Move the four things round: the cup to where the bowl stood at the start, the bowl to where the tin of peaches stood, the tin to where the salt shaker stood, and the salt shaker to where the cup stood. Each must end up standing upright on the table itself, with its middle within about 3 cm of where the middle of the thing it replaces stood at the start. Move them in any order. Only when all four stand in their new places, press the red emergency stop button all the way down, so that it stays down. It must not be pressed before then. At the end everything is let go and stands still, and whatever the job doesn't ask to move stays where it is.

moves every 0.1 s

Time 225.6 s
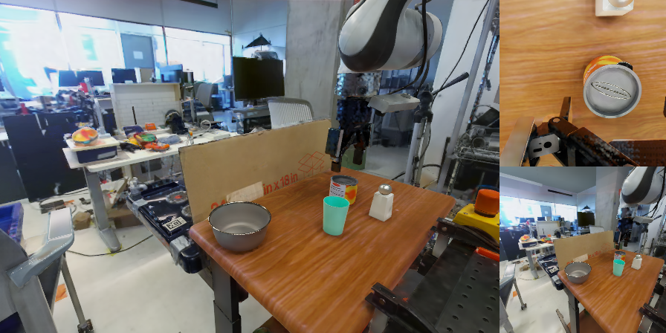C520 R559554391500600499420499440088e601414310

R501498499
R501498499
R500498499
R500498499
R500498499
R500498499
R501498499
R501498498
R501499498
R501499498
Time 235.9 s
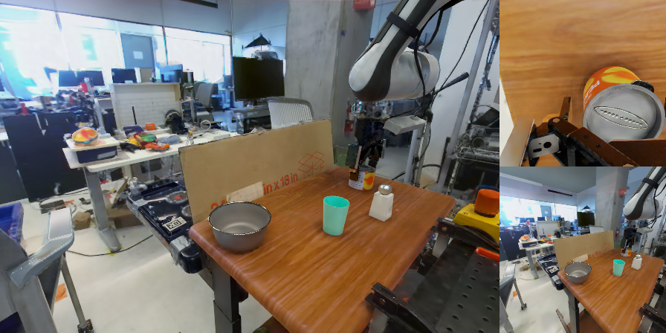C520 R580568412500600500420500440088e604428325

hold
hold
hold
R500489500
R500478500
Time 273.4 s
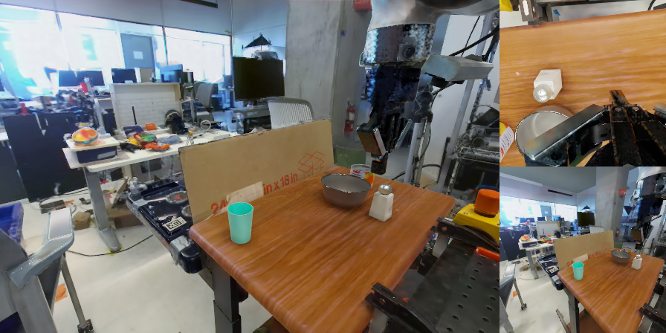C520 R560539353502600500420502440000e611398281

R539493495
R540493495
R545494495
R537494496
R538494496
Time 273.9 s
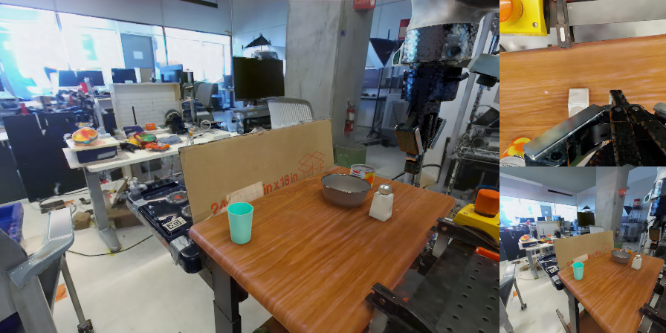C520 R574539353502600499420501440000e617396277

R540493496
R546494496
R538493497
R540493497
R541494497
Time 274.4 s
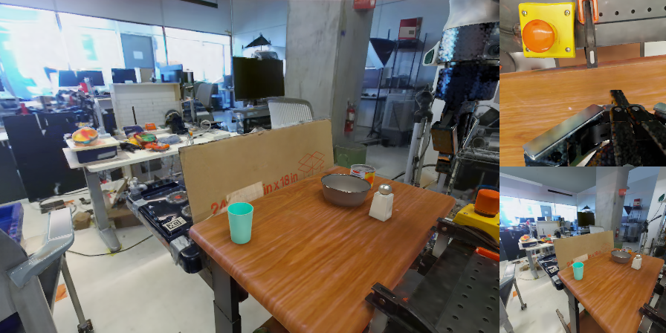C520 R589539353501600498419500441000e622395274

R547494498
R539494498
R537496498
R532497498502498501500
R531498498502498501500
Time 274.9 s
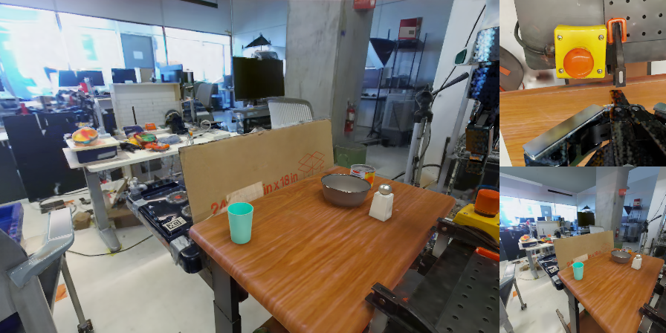C520 R602539353501600499419500441000e626395271

R528498498
R525497499501497501500
R518497499501497501500
R514498500502497501500
R512500499502498501500
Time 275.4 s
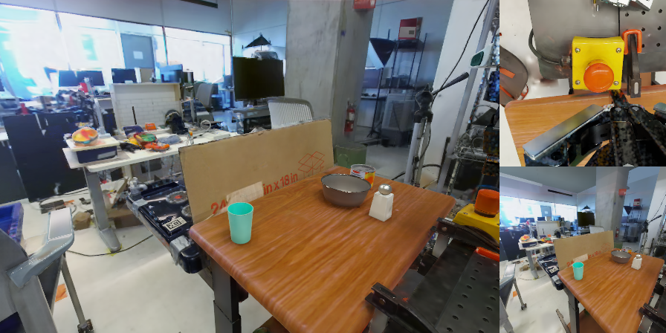C520 R609540353501600499419500441000e627395270

R512501499
R512503499
R513503500
R513504501
R511503501
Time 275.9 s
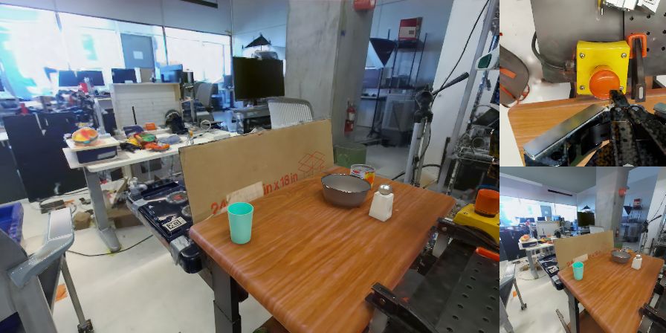C520 R611542352500600500419500442000e628395271

R508502501
R507501502
R506501502
R506500502
R506500502
R505500501
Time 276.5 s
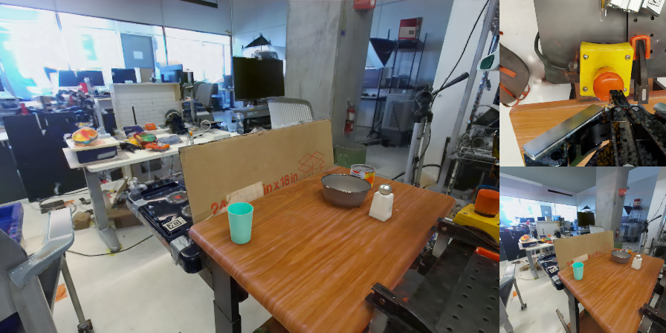C520 R612542352500600500420500440000e628395271

R503500501
hold
hold
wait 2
R499503499
R499506499
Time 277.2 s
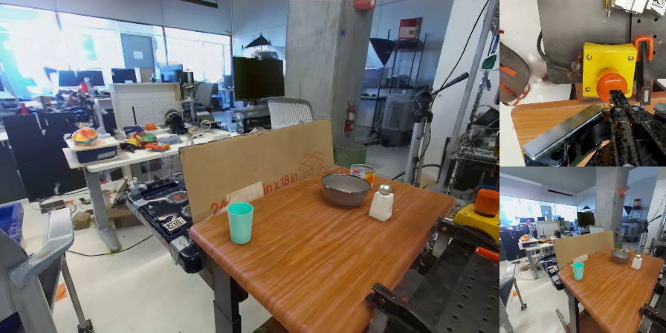C520 R613542353500600500420500440000e628395271

R499508499
R499509499
R499510499
R499509499
R498509499
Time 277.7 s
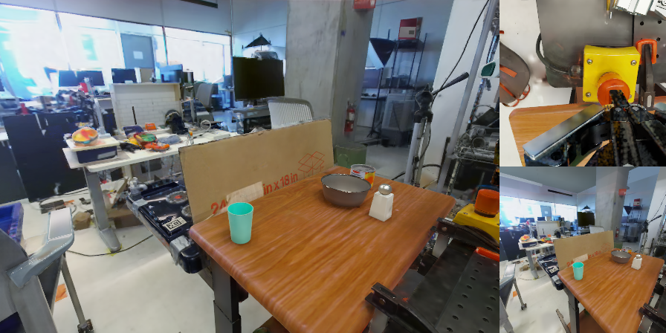C520 R614545352501600501420501439000e627395274

R498510500
R497509500
R497510500
R496510499
R496509499
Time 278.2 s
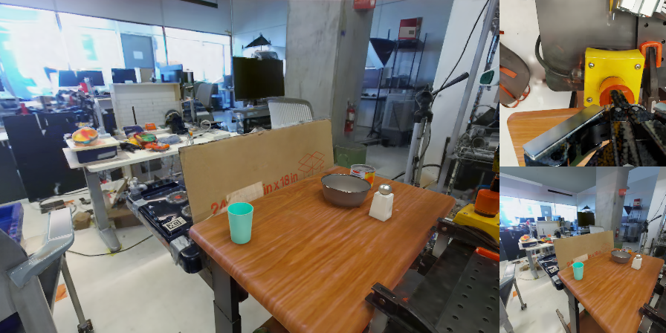C520 R614549352501600501421501439000e625396277

R496509499
R496510498
R496512497
R496514496
R496516495
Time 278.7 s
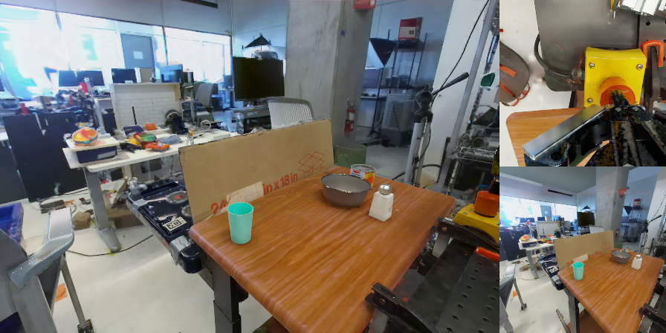C520 R614550352500600502421501439000e625396279

R496517494
R496518494
R500500500500500500500
R500500500
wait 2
R500489500
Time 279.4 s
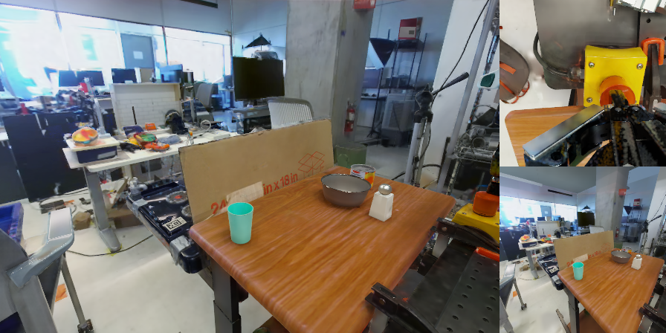C520 R613550353499600503421501439000e625396278

R500478500
R500462499500501500540
R500447499499502501540
R500443498500503501540
R500446497500503501540
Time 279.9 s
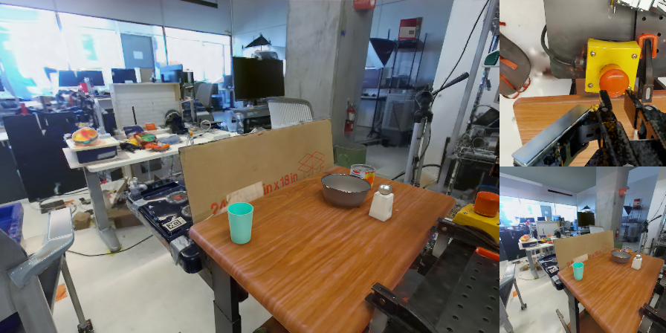C520 R614539354499600503422501437025e629395269

R500461495500503500540
R499476494499503500540
R499487494498503499540
R499493494498503499540
R499495494498503499533
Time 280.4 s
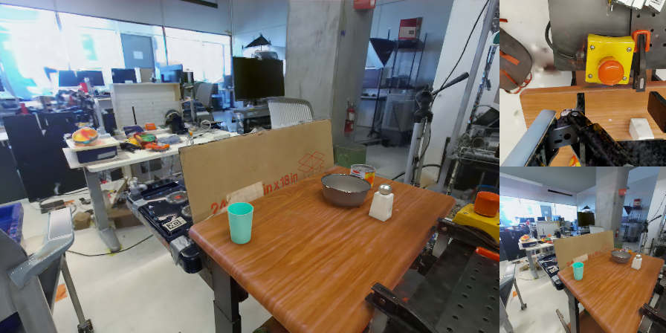C520 R614533354498600504422501437068e632395260

R499495495498503499524
R499495496498503499515
R500495498499502499507
R500496500
R501497501
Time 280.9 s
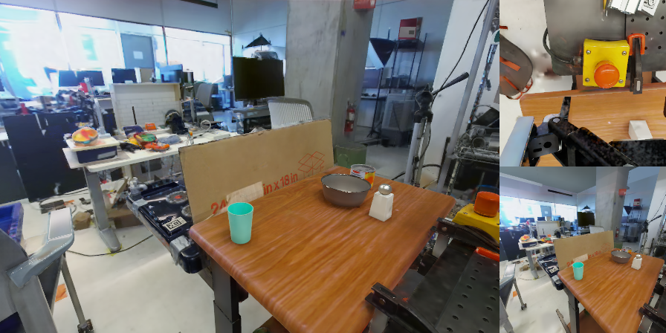C520 R613531352499600503420501440088e633395258

hold
hold
hold
hold
hold
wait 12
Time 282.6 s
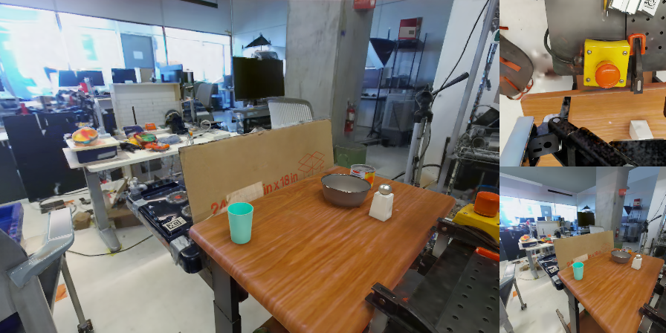C520 R614531352499600503420501440088e633395258

hold
hold
hold
hold
hold
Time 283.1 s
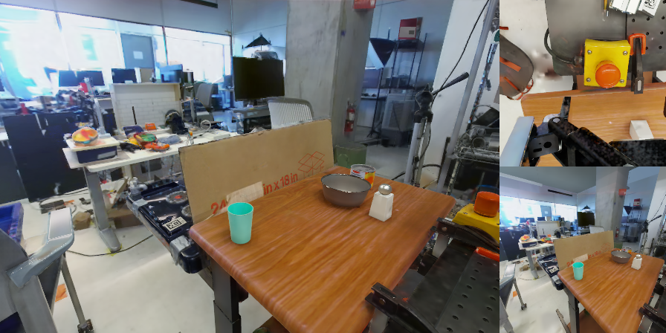C520 R614531352500600502420501440088e633395259

hold
hold
hold
hold
hold
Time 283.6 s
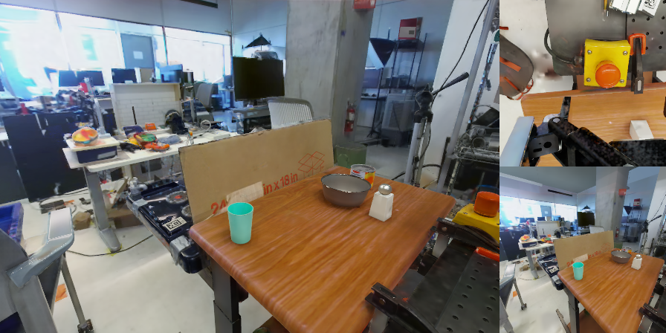C520 R614531352500600502420501440088e633395259

done
